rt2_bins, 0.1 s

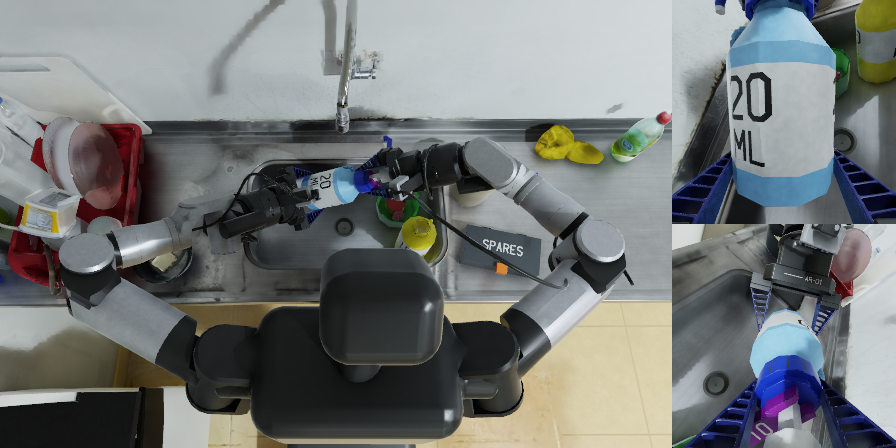R 420 -36 278, 0 87 -50, 70 35 62, 56. L 422 78 210, 47 -70 -53, -86 -25 -44, 88. Camera -18 29 1218, 33 0 -94, -1 -100 0

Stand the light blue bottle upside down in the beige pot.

0 128 128 128 128 106 141 217 128 128 128 128 128 128 136
